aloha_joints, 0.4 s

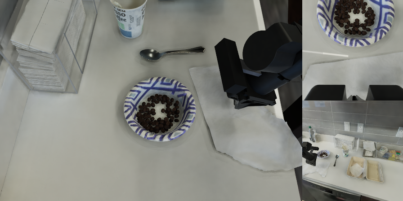R joints 18 106 65 -22 5 9, 370 115 33, 45 7 -89, 14 -99 0, 5. Camera 549 377 544, 3 -45 -89, -100 -8 1
[0.319, 1.858, 1.128, -0.381, 0.079, 0.162, 0.07]

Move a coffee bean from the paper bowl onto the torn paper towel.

[0.319, 1.842, 1.094, -0.368, 0.079, 0.163, 0.00]
